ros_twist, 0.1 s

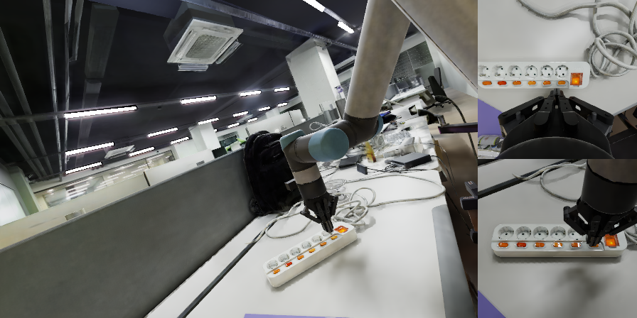R 465 -100 87, -1 0 -100, -54 -84 0, 1. Camera 181 413 407, 72 -69 -5, -66 -65 -38

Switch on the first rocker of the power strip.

twist: {linear: {x: -0.002, y: 0.003, z: -0.047}, angular: {x: 0.00, y: 0.00, z: 0.00}}
gripper: {position: 0.000}
